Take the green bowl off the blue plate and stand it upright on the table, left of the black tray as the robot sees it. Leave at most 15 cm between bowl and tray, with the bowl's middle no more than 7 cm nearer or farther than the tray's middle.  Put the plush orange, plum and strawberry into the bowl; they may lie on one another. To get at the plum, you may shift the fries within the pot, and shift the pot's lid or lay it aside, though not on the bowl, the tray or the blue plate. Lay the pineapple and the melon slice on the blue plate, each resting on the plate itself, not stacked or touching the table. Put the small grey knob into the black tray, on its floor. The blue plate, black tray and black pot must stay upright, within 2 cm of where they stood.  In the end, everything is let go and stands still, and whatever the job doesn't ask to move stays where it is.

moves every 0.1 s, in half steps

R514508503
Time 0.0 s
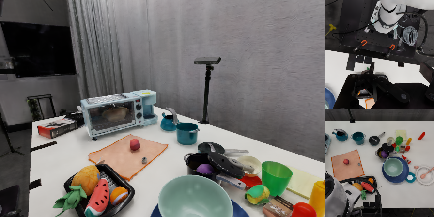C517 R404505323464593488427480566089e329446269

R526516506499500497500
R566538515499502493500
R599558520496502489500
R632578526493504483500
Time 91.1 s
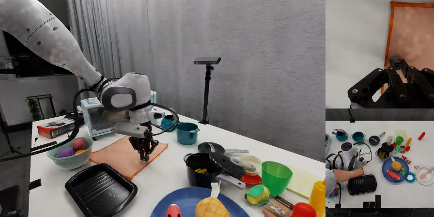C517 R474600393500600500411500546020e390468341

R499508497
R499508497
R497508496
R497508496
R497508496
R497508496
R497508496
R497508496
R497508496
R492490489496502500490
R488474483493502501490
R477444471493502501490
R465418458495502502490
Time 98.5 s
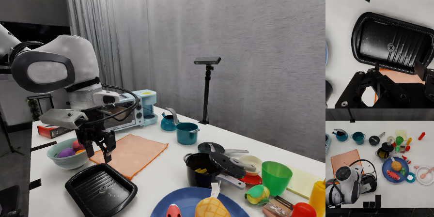C517 R444572356502600500411502546077e366441296

R480416486502500505517
R483454485500500504507
R486478484
R489490486
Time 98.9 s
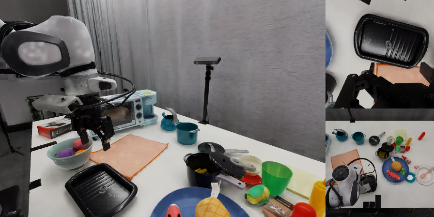C517 R444565355501600501412500547089e363440289

R489494486
R488494487
R488494487
R492494489
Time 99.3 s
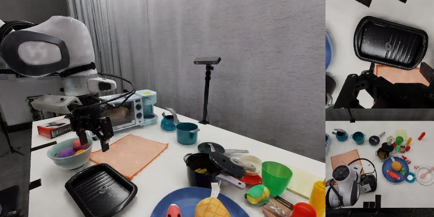C517 R443565354500600500412500547089e363440289

R494492495
R495494497
R496496500
hold
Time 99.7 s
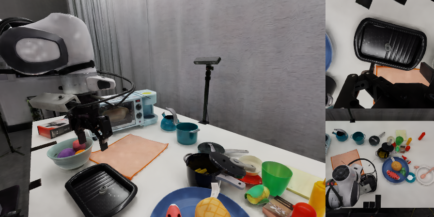C517 R442564354500600500412500547089e362440288

hold
R498504499
R498504499
hold
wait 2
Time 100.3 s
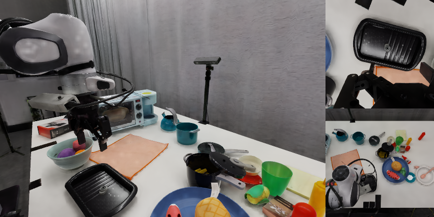C517 R442564353500600500411500547089e362440287

hold
hold
hold
hold
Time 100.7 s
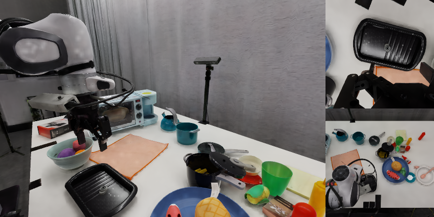C517 R442564353500600500411500547089e362440287

hold
hold
hold
hold
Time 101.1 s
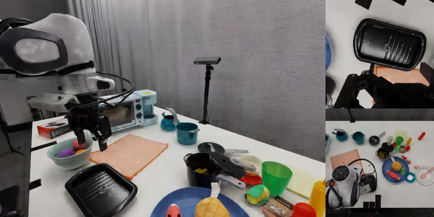C517 R442564353500600500411500547089e362440287

hold
hold
hold
hold
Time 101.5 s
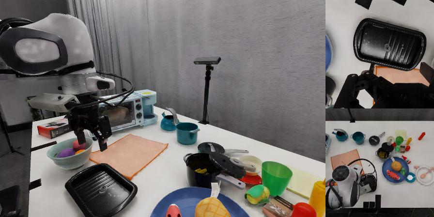C517 R442564354500600500411500547089e362440287

done
